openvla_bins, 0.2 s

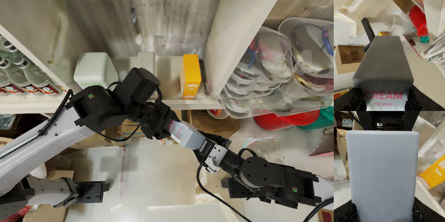R 91 88 468, -71 -45 54, 49 -87 -8, 48. L 25 50 464, 72 36 59, 50 -86 -8, 44. Camera 1038, 1 -40 -92

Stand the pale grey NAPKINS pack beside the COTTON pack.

129 129 131 127 131 129 236 128 128 125 128 130 128 0
